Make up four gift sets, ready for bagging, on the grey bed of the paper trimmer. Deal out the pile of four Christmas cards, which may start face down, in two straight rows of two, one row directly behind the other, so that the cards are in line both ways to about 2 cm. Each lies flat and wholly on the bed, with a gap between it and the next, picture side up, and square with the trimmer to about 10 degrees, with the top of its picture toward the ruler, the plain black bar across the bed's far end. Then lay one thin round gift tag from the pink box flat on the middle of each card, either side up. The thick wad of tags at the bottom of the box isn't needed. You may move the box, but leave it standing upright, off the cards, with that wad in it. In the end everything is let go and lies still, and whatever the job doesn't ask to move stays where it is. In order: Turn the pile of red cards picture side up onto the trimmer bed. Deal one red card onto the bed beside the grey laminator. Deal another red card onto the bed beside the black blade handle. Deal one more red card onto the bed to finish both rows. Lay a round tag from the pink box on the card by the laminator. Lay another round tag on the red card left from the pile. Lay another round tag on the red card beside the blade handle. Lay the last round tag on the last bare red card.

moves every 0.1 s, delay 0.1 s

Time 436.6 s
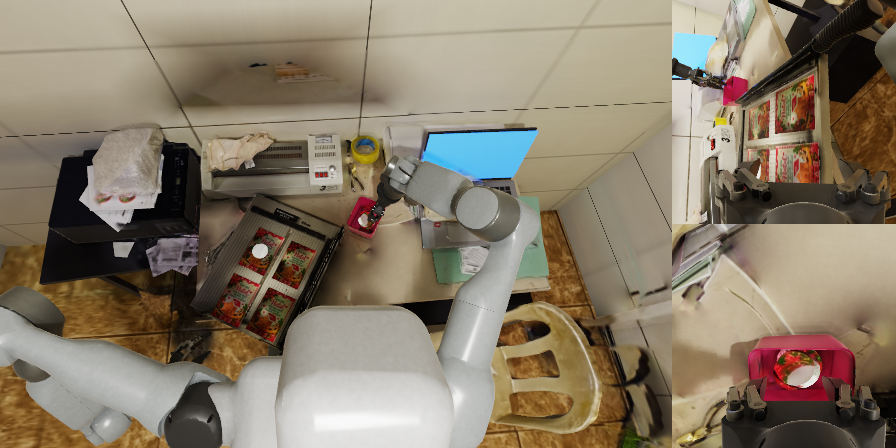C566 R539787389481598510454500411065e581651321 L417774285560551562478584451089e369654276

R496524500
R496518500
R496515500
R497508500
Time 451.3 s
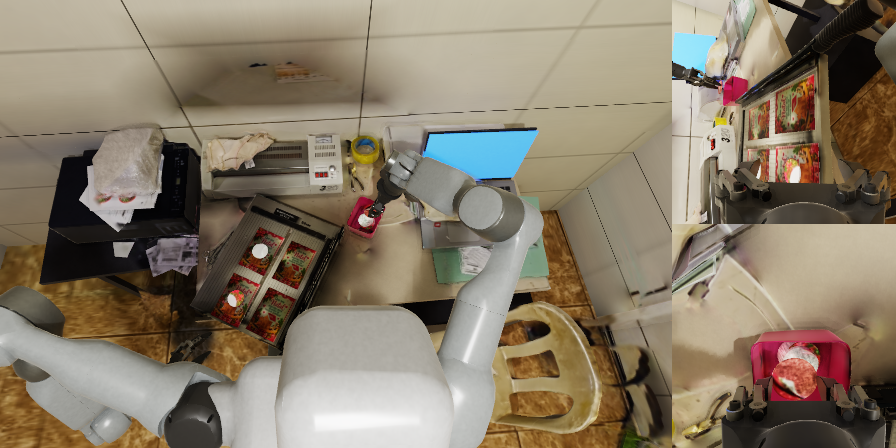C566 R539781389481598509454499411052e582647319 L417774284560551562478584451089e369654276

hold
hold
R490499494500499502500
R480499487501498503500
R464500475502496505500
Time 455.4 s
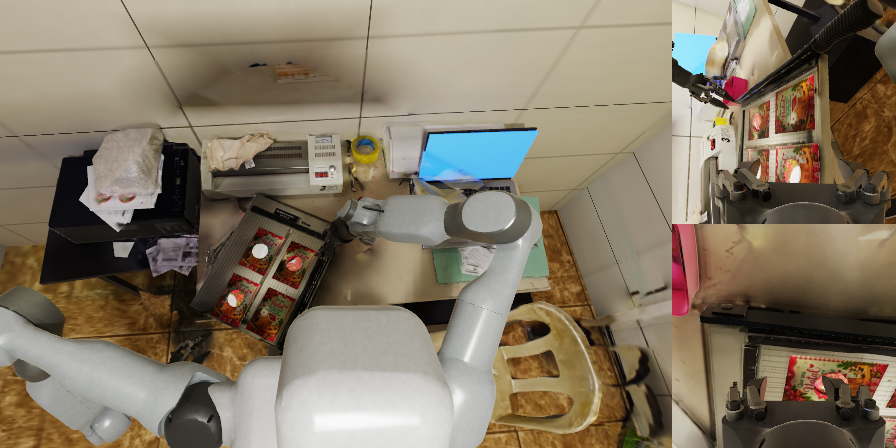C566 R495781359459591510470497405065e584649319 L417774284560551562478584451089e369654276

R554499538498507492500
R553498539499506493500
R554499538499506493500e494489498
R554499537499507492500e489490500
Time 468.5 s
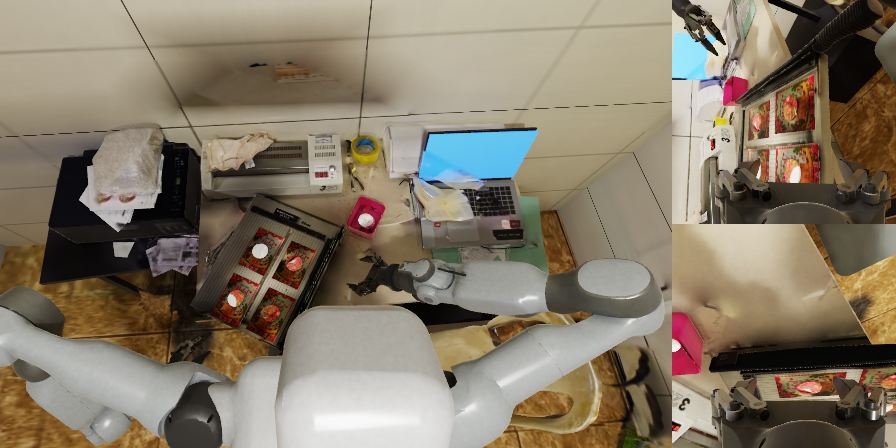C566 R519769332443576531450499413088e625649284 L417774284560551562478584451089e369654276

done
